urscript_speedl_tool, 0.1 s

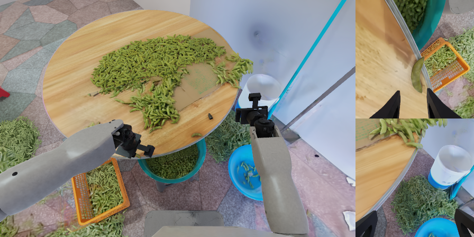R 341 707 440, 8 60 80, 99 -14 0, 89. L -186 749 247, 0 100 1, -32 1 -95, 30. Base. Camera 795, 1 88 48, 100 -1 0

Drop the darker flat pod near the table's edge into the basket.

speedl(in_tool([0.000, 0.000, 0.000, 0.00, 0.00, 0.00]), a=5) # right
rq_move(2) # right
speedl(in_tool([0.018, 0.000, 0.054, -0.03, -0.01, -0.02]), a=5) # left
rq_move(170) # left
set_base([0.000, 0.000, 0.00])
